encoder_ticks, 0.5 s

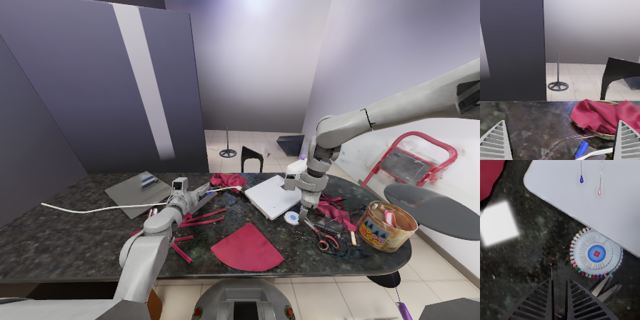R joints 50 -43 -140 -109 81 -55 19, 305 -241 77, -1 -1 -100, 91 -42 -1, 14. L joints 90 0 -3 -131 0 38 -3, 457 243 137, 95 -1 -30, -1 -100 1, 119. Base. Camera -116 25 614, 86 0 -50, 0 -100 0
2615,1558,453,806,2967,1417,2267,14,3076,2048,2018,556,2043,2482,2015,119,0,0,2048

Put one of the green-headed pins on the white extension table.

2590,1498,407,760,2923,1461,2219,15,3076,2048,2018,556,2043,2482,2015,119,0,0,2048
